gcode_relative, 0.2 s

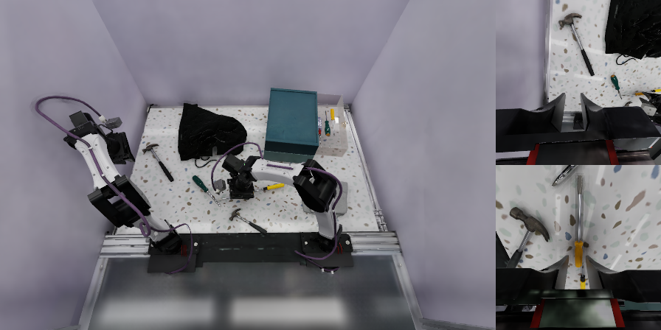R 209 21 27, -5 25 -97, 98 18 -1, 38. L 287 475 203, 42 -2 -91, 19 -98 11, 30. Camera -173 12 964, 49 0 -87, -1 -100 0

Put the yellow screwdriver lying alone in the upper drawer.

T1 G91 G1 X0.1 Y0.4 Z-5.1 A-0.1 B-0.1 C0.0 S38.7
T2 G91 G1 X0.0 Y0.0 Z0.0 A0.0 B0.0 C0.0 S29.9
